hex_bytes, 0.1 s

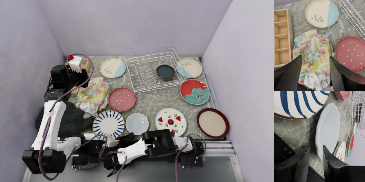R -25 924 246, -4 44 90, 27 -86 43, 26. L -280 675 499, 23 43 87, 97 0 -25, 54. Camera 955, 2 85 52, 100 -2 0

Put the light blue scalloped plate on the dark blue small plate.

7F47FE818800800800B0A800800800800800800607
